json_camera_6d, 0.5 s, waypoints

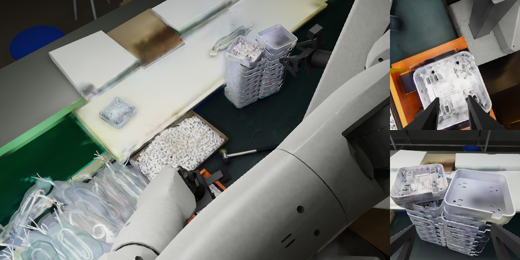R 313 -249 1082, -66 -34 67, 71 -58 41, 89. L 37 196 982, 39 34 85, 40 77 -49, 33. Camera 980, 0 -58 -82
{"right": {"position": [0.313, -0.249, 1.082], "rotation": [-0.247, -0.743, -0.622, 0.705, -0.578, 0.411], "gripper": 0.089}, "left": {"position": [0.037, 0.196, 0.982], "rotation": [0.825, -0.540, -0.167, 0.405, 0.771, -0.491], "gripper": 0.033}}

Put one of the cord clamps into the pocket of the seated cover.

{"right": {"position": [0.311, -0.249, 1.080], "rotation": [-0.247, -0.743, -0.622, 0.705, -0.578, 0.411], "gripper": 0.089}, "left": {"position": [-0.031, 0.132, 1.022], "rotation": [0.952, -0.053, -0.302, -0.112, 0.856, -0.504], "gripper": 0.033}}
